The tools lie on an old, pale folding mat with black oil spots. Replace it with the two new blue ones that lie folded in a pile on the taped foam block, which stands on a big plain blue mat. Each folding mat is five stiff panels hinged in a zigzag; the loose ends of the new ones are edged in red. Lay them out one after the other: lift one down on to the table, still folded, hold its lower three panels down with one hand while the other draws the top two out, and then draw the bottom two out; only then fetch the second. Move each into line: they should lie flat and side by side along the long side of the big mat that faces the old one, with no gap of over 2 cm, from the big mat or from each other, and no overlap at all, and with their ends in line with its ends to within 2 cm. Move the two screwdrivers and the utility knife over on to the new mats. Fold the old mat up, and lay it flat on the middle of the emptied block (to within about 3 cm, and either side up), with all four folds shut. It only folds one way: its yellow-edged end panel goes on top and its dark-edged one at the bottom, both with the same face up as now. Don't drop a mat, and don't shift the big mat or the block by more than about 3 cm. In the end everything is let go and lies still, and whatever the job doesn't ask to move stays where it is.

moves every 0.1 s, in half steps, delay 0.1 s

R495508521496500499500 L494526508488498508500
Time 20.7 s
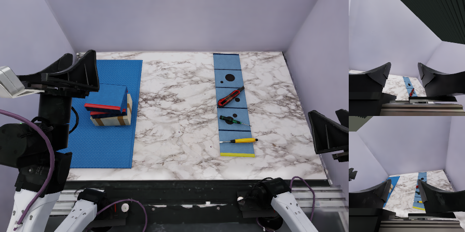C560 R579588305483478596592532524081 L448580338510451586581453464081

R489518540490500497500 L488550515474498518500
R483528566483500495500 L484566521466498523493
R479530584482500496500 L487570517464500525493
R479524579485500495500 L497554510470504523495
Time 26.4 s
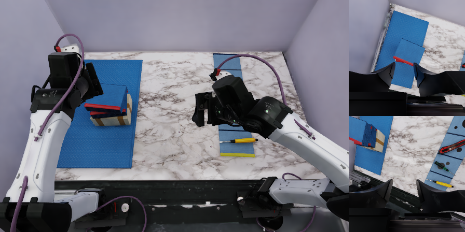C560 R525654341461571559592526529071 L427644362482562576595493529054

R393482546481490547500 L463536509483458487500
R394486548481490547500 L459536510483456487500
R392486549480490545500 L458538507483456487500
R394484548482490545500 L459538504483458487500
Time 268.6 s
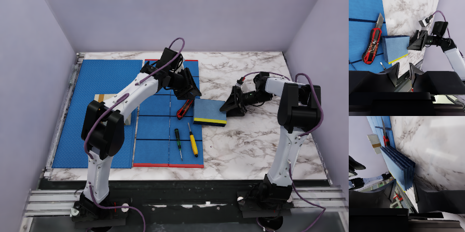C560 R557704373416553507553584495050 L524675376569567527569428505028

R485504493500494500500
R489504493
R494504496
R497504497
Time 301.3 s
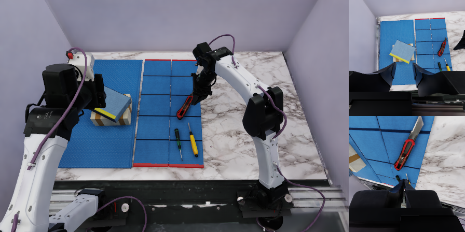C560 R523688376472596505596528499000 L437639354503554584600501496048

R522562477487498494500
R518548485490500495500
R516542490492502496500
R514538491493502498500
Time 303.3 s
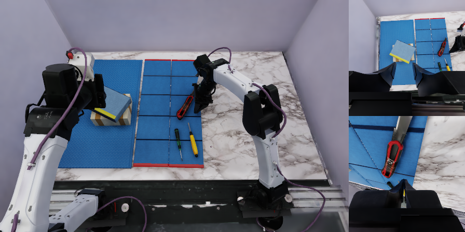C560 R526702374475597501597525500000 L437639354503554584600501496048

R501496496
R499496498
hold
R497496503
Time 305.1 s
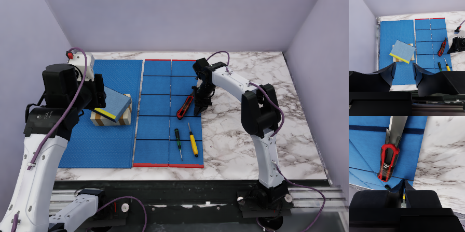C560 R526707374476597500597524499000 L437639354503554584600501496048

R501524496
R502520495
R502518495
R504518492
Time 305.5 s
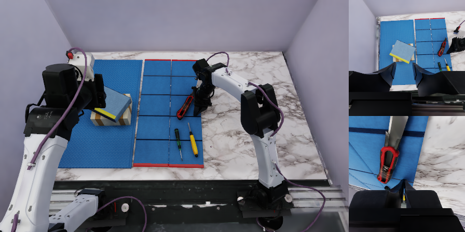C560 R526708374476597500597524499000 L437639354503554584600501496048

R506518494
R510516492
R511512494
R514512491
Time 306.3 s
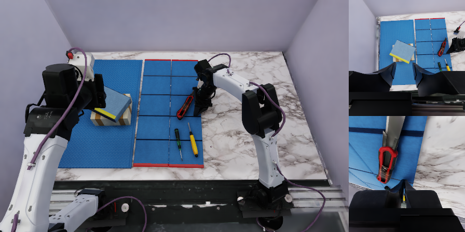C560 R526709374473596500596527498000 L437639354503554584600501496048

R516512490
R516512490
R516512492
R516512490500500494500
R516512490500500494500
R516512490500500494500
R516512490500498494500
R516512492497498492500
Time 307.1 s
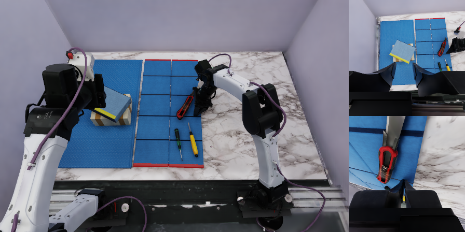C560 R526709374472596501596528499000 L437639354503554584600501496048

R516512490497498492500
R516512490497498492500
R518510491497498492500
R520510491497498492500
R523508492497498492500
R526508491497498492500
R526508491497498492500
R524508491497498492500
R524508491499498492500
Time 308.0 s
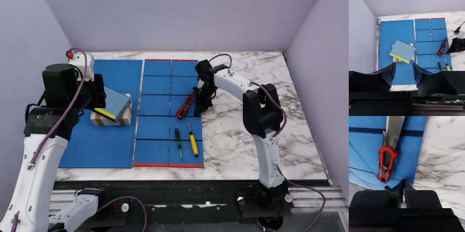C560 R526709374471596501596529498000 L437639354503554584600501496048

R524508491499498492500
R524508491499498490500
R524508491497498491500
R524508491497498491500
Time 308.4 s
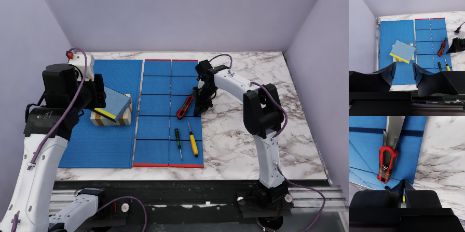C560 R526709374471596501596529499000 L437639354503554584600501496048

R524508491497498491500
R524508491497498491500
R524508491497498491500
R524508491497500491500
R524508491497500491500
R524508491497500491500
R524506491497500491500
R527506492497500491500
R530504494497500491500
R530504496497500491500
R532502495497500491500
R533502497497500491500
R531502497499500490500
R529502498499498490500
R527502497499498490500
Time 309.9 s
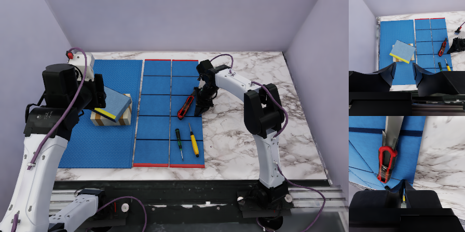C560 R527709374471596501596529499000 L437639354503554584600501496048

R525502498499500490500
R525502498499500492500
R523502498499500492500
R523502498499500492500
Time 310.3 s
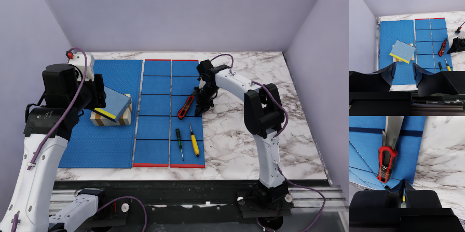C560 R527709374471596501596529499000 L437639354503554584600501496048

R519502500499500492500
R516502498499500492500
R513502500500500494500
R510502499500500494500
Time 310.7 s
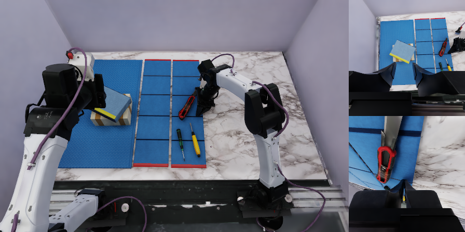C560 R529709374472596500596528499000 L437639354503554584600501496048

R508502499
R506502500
R504502501
hold
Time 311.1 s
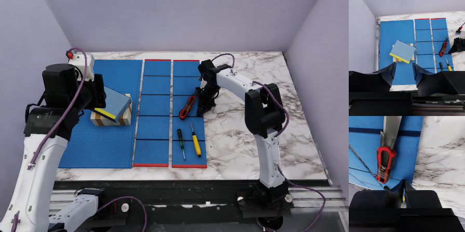C560 R529709374473596500596527500000 L437639354503554584600501496048

hold
R502494499
R502486499
R500470500
R498454501
R499428503
R486400507504502511500
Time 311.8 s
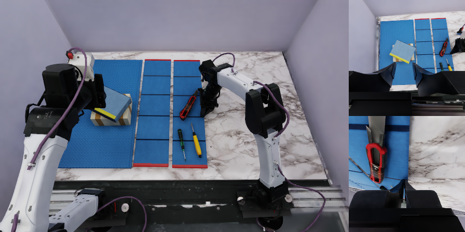C560 R535709372482598497598518499000 L437639354503554584600501496048

R490376514507500519500
R502364512508500523500
R518352508509500524500
R527346505511500524500
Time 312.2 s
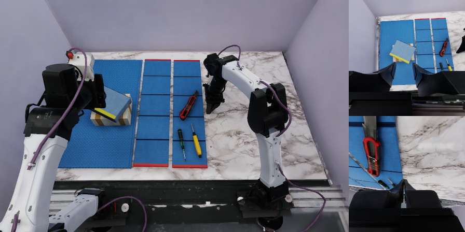C560 R541700372486599495599514498000 L437639354503554584600501496048

R504374505511498526500
R477406502511496524500
R455438499509496524500
R446452502511496524500
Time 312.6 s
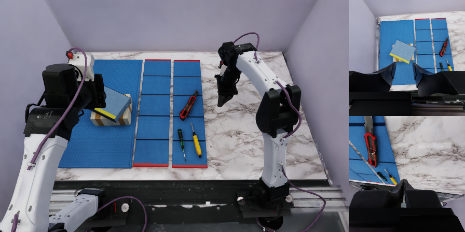C560 R550688373485599495599514496000 L437639354503554584600501496048

R444454509513498525500
R443454512513498525500
R447456512513500525500
R451460511512500523500
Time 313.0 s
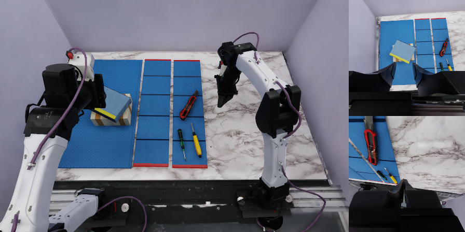C560 R549686372484599495599516498000 L437639354503554584600501496048

R465472508509502518500
R477486508503502514500
R487502507499502509500
R495508504
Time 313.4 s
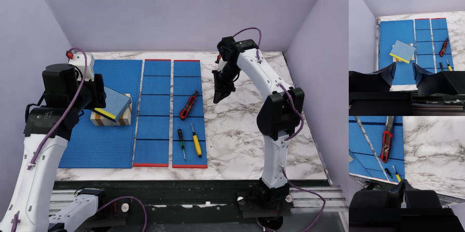C560 R544681373476597501597524500000 L437639354503554584600501496048

R500514500
R502514499
R504514499
R504514499
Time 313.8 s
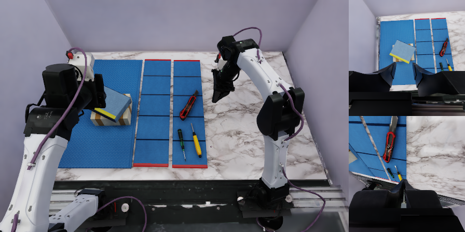C560 R543680374474597501597526500000 L437639354503554584600501496048

R504514499
R504514499
R504514499
R504512499
R504508499
R504504499
R504502499
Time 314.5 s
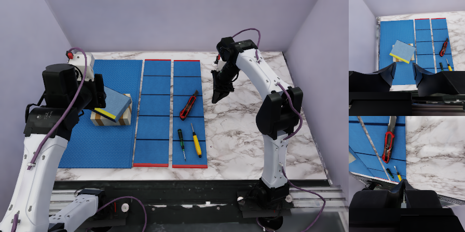C560 R543682374474597500597526499000 L437639354503554584600501496048

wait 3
R501500497499500498540
R501500497499500498540
R501500497499500498533
hold
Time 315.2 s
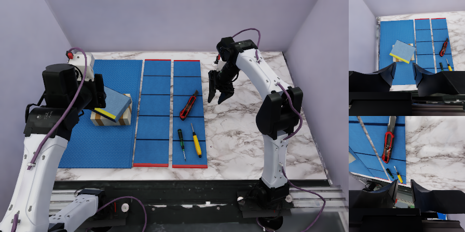C560 R543682374475597500597525499038 L437639354503554584600501496048

hold
hold
hold
hold
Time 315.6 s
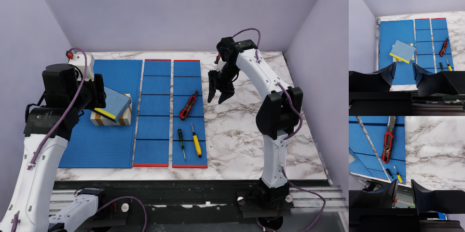C560 R543682374475597500597525499039 L437639354503554584600501496048

hold
hold
hold
hold
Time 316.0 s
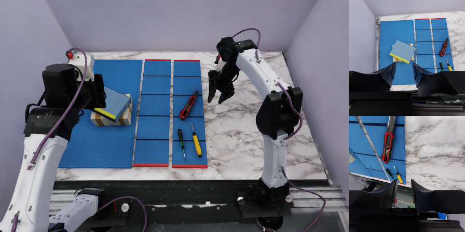C560 R543682374475597500597525499039 L437639354503554584600501496048

hold
hold
hold
hold
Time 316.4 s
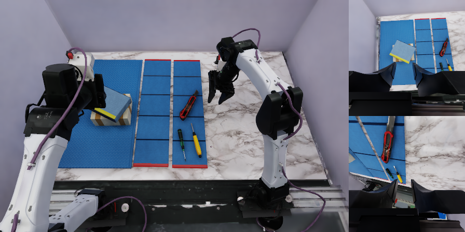C560 R543682373475597500597525499039 L437639354503554584600501496048

done
